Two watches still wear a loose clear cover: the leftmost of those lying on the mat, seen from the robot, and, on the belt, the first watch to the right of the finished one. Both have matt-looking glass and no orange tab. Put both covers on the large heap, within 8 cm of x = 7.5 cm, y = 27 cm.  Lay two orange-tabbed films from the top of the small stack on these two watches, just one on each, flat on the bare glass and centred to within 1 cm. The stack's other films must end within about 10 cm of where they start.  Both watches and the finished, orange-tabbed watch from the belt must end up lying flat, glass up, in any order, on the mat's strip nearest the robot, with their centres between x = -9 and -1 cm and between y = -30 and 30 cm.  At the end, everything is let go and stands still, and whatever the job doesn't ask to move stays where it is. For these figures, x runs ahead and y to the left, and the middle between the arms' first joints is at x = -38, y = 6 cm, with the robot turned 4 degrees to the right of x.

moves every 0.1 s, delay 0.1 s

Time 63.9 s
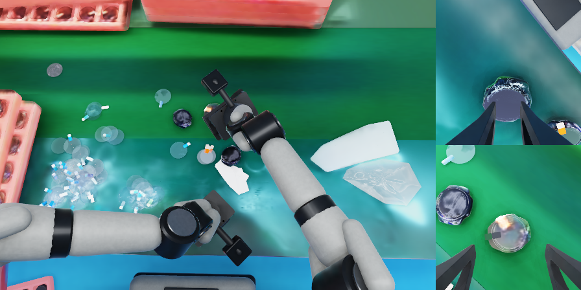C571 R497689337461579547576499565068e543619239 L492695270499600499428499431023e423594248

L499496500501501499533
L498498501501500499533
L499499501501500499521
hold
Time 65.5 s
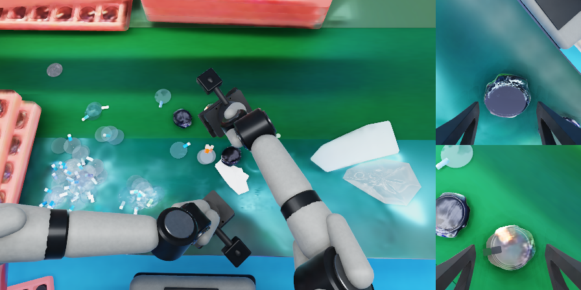C571 R494693340461579547576500564068e537621241 L492694270500600500427500431055e422593248

R497504502 L500502499
R498504502 L500502499
R498504502
R498504502 L500502500
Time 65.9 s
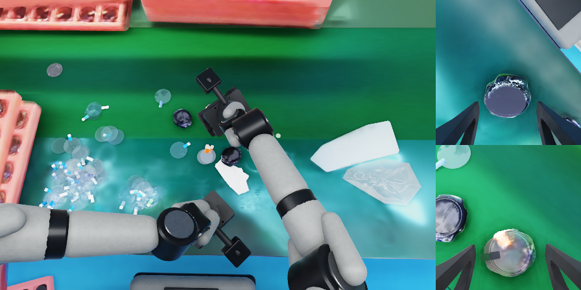C571 R494695341461579547576499565068e535621242 L492694270500600500427500431055e422593248

R498505501 L500502500
R499505500 L500502500
R499506499 L500503501
R500506499 L500502501
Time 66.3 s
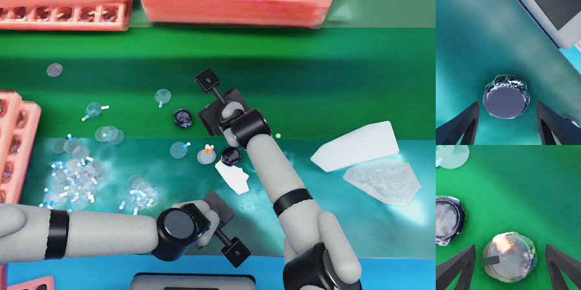C571 R493696341461579547576499565068e533621242 L491695270500600500428500431055e422594248

R500505499 L500502500
R500504500 L501501499
R500503500 L501502499
R499503500
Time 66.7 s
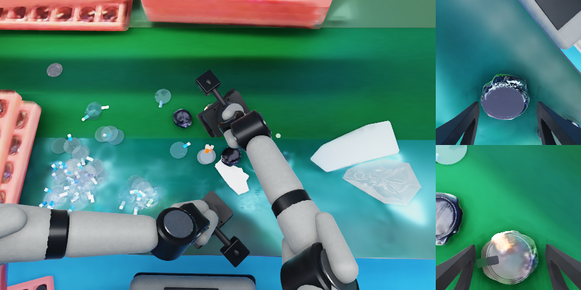C571 R493698341461579547576499565068e533622242 L491695270500600500428500431055e422594248

R499502499
hold
hold
hold
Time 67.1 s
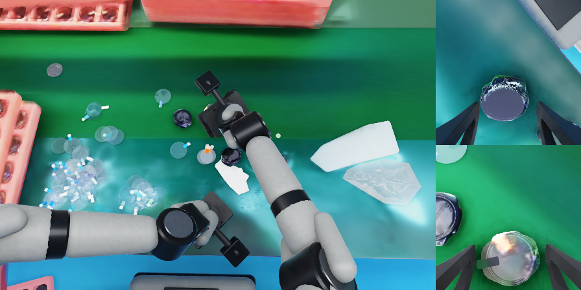C571 R493698341461579547576499565068e532622243 L491696270500600500428500431055e422594248

hold
hold
hold
hold
L501501500
L500501501
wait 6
R500500500500501500473 L500500500500500500478
R501500500500501500473 L500500500500500500478
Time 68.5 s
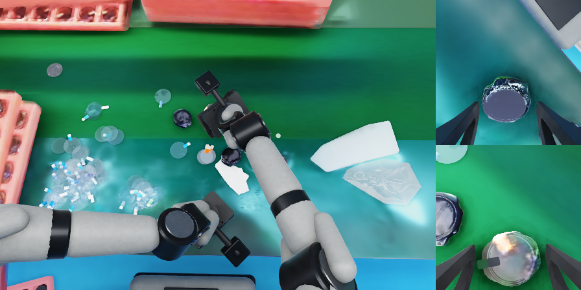C571 R493698341461579547576499565057e532622242 L491696270500600500428500431046e422594248

R501500500500500500485 L500500500500500500488
R501500500499500500490
R500500501500500500490
R500501500500500500490
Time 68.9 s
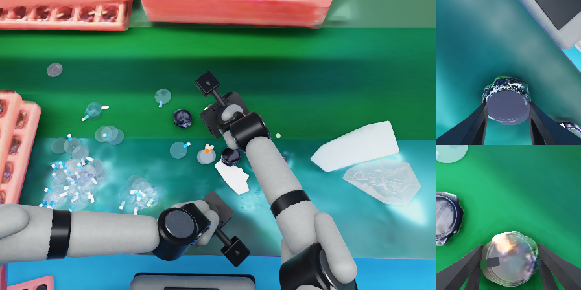C571 R493698341461579547576499565052e533622242 L491696270500600500428500431038e422594248

R501497500 L500497500500500500506
R500493501 L500494500
R502485498 L501488499
R503476496 L500483498
R504481499 L500486500
R505493501 L498494499
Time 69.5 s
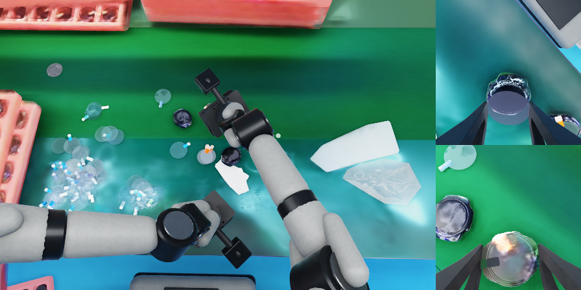C571 R493691340460579547576500565052e536621241 L492692270501600501427502432038e422592248

L498499497
R501502499 L498499497
L498499497
L498499497
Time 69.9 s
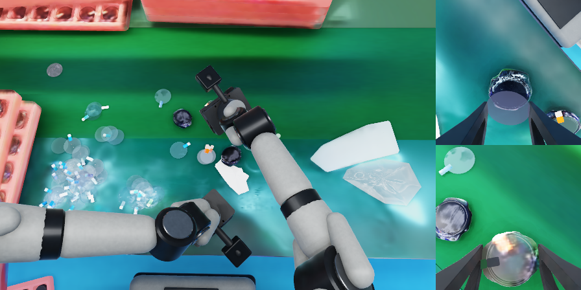C571 R494691340460579547576500565052e537620241 L492692270501600501427501432038e422591248

hold
hold
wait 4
R501497495
R502494490
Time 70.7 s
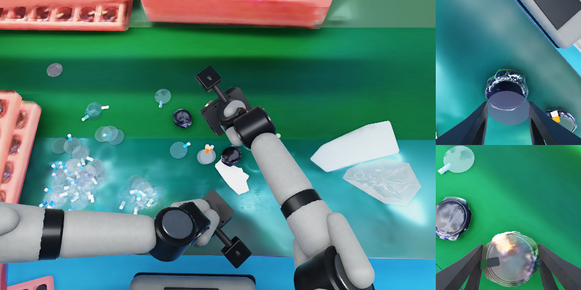C571 R494691339460579547576500565052e538620241 L492691270500600500427500431038e421591248

R503493488
R505495488500498500490 L496499501
R505497487 L491498503500502500500
R505498486500498500490 L488498505
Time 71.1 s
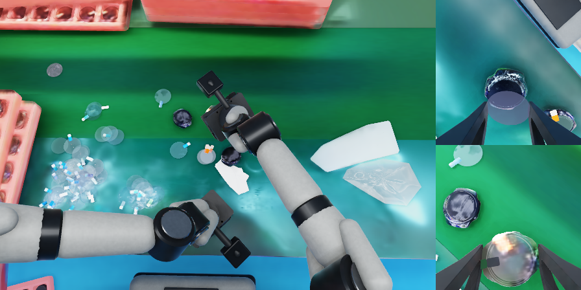C571 R495689334460579546575500566052e544619238 L490691270501600500427500432038e420591248

R504497485500498500490 L488499505
R504497485500497500490 L489499504500502500500
R505497487 L489499503
R505498487500498500490 L486499505500503501500
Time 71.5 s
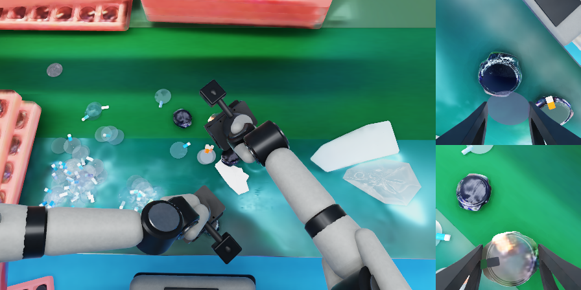C571 R497688329458579545573500568052e549618234 L487690272501600499426500432038e417588247

R504498486 L484500505500504501500
R504499486500498500490 L484501506501504501500
R503499486501497500490 L483502506501504501500
R503499486501497500490 L484501506501504500500
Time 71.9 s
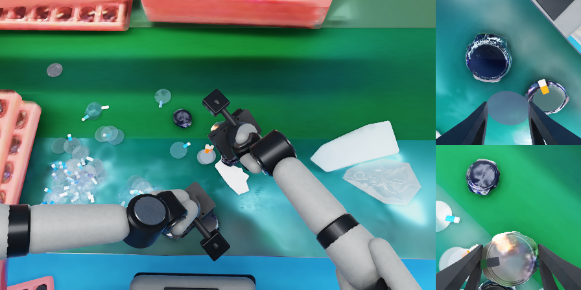C571 R499688323457579544571500570052e554617231 L481689273500600499423500436038e414586246

R503499486 L484501507501503500500
R504498487500498500490 L483501508501503500500
R503498487 L485501506501504500500
R502498487501497501490 L484501508501503500500
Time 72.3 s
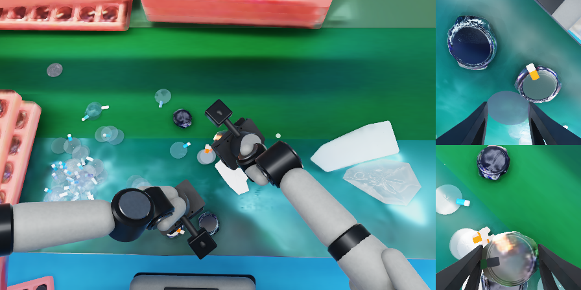C571 R500689318457580542570500572052e557616228 L477689275500600499421499439038e411585244

R502498487501497501490 L484501509501503500500
R503499486 L483502509501503500500
R503499485500497500490 L483502508501504500500
R502499485501497500490 L484502508502504500500
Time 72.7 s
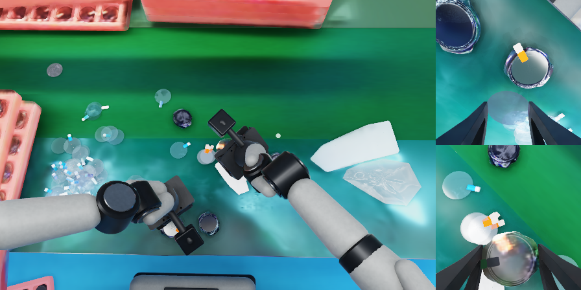C571 R501689311455580541567500574052e561613224 L470689277500600498418499443038e408583243

R503499486501497501490 L484501509502503500500
R503498487 L484501508501503500500
R503498487500498500490 L484501508501503500500
R502498486500497500490 L484502508501503500500
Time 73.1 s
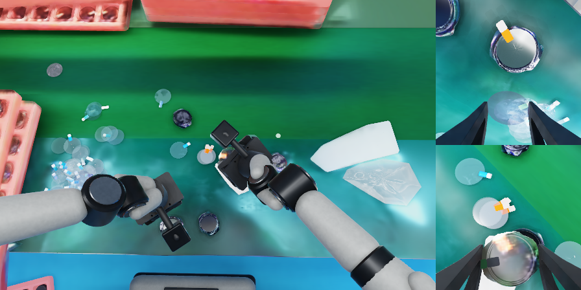C571 R503689306454579540565500576052e564611221 L466689279500600498416499446038e406582242

R502498487 L485502507501503499500
R503498486501497501490 L484502508501503500500
R502499485 L483502508501503500500
R503499485500497500490 L483501508501504500500
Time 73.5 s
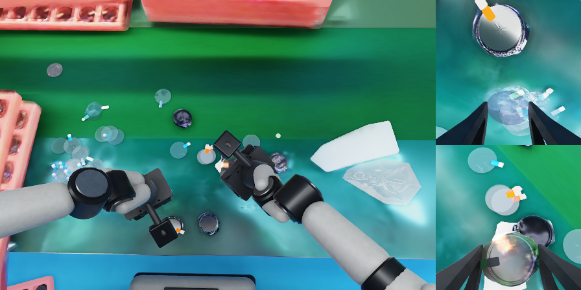C571 R504689300453579539563500578052e567608217 L460689281500600498414499449038e403581240

R503499486 L483501507501504500500
R502498487501497500490 L484501507502503500500
R501498487501497501490 L485502507501503499500
R502499487500497501490 L484502506501503499500e492503497
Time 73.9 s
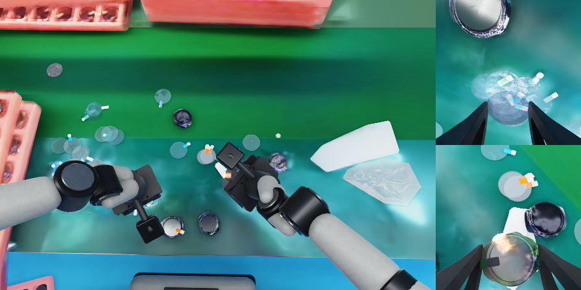C571 R505689294452579537561500579052e569606214 L454689283500600499411499454038e401581239

R503499486 L483502507501503500500
R502499486501497500490 L485502506501503500500
R501499485501496500490 L486502506500504500500
R502499486500496500490 L485502507500503499500
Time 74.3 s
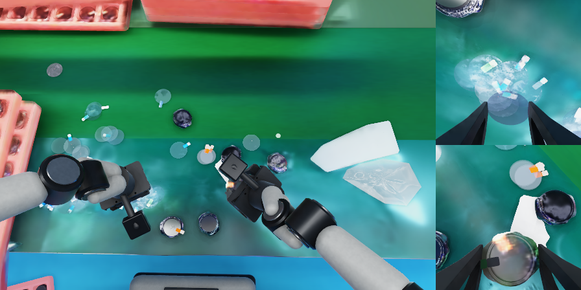C571 R507689289451579536559500581052e571603211 L448689286499600499410499457038e399581238

R502499486500497500490 L485502508501503499500
R502499485500497501490 L485502506501503499500
R501499485500497501490 L486502505501503499500
R502501488500497500490 L486501506500503499500
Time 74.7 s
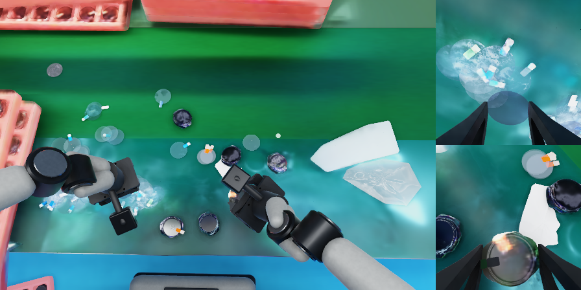C571 R509689283450580535557500582052e572600208 L442689288500600500408500461038e398581237

R500503490500497501490 L486501507500503500500
R498504490500497501490 L486502507501503500500
R499504490500497501490 L486502505501504499500
R499503490500497501490 L485502505500504499500
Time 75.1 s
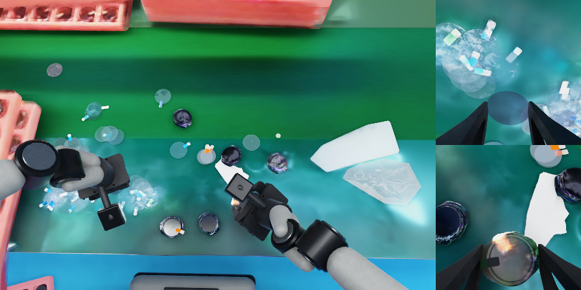C571 R510691280450579534556500583052e573599206 L437689290499600500406499465038e397581237

R500503490500497501490 L484502507500503499500
R499504489500497501490 L485502506500503499500
R498504490500497501490 L486502505500503500500
R498503493 L486503505500503500500
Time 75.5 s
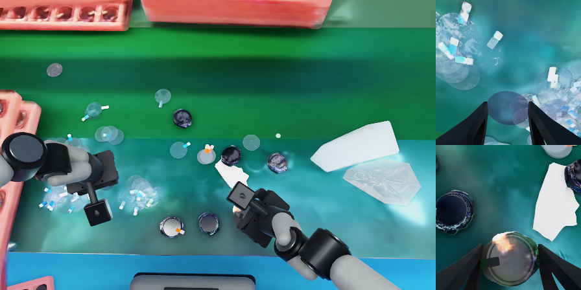C571 R511693276449579533554500584052e574599205 L431689293499600500405499469038e397582237

R497502496 L486503506501503499500
R497502496 L486504504500503499500
R497503496 L486504504500503499500
R498503496 L487504505500503500500
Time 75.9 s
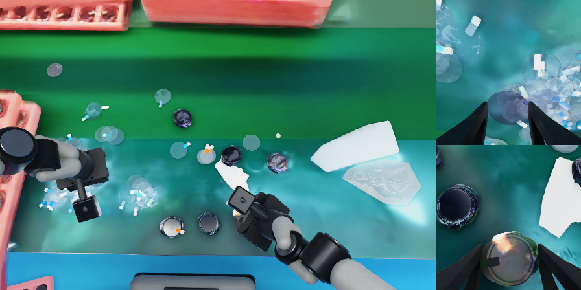C571 R511694275449579533554500584052e574599204 L427689295500600500404500472038e396582237

R499502498 L489504503500503500500
R499502498 L491504503
R499502498 L492503503500503499500
R499502498 L492503503
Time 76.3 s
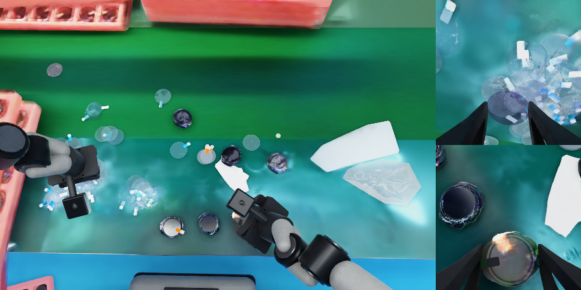C571 R510695274448579532553500585052e574600204 L422690297499600500403499474038e396583237

R500502498 L494503502500502499500
L498503500
L498505500
R500501500 L499506500
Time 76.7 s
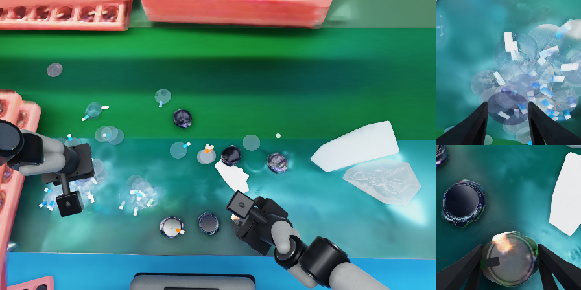C571 R510695273448579532553501585052e574600204 L419690298499600501403499476038e396584237

R500502499 L497507500
R500502499 L500506500
R500502499 L500506501
R500501500 L500506501
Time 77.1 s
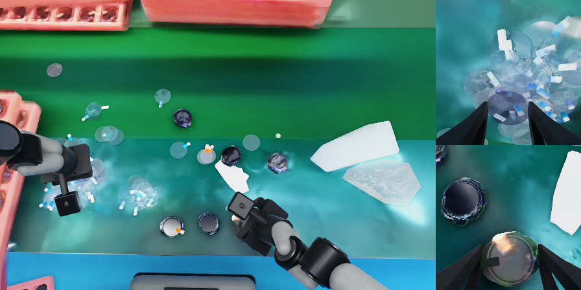C571 R510696273448579532552500585052e574600204 L417692298499600501403499475038e396586238

R500502499 L499506500
R499502499 L499506500
R500502499 L499505500
R500501499 L500505501
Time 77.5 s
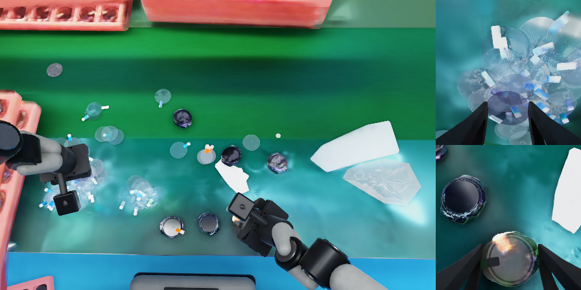C571 R510696273447579532552501585052e574600204 L416693299499600501403499475038e397587238

R500501499 L500506501
R499502499 L500506500
L500506499
L501504499
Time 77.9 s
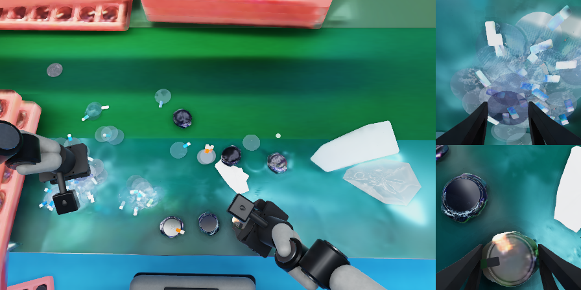C571 R511697272447579532552501585052e574600204 L415695299499600501403499475038e397588239

L502502500
L503502499
L503502500
L502502499
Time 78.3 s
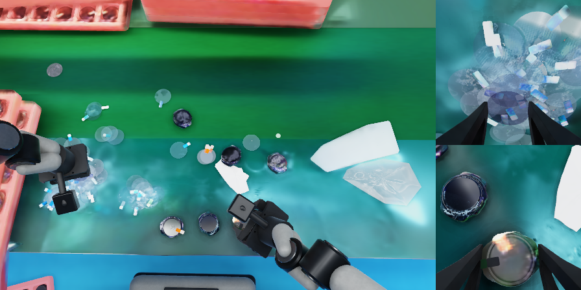C571 R511697272447579532552501585052e574601204 L415695299499600501403500476038e397588239

L502501499
hold
hold
R500500500500500500517 L500501500499501500514
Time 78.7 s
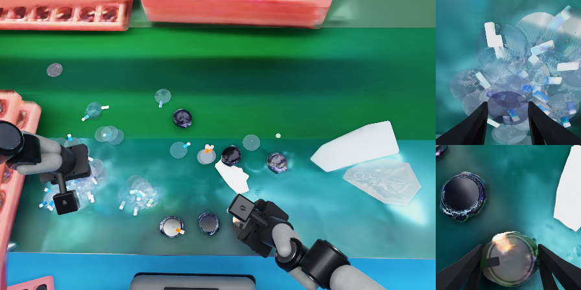C571 R511697272448579532552500585052e574601204 L415695299500600501403500476038e397588239

R500500500500500500517 L500501500499501500508
R500500500500500500514
hold
hold
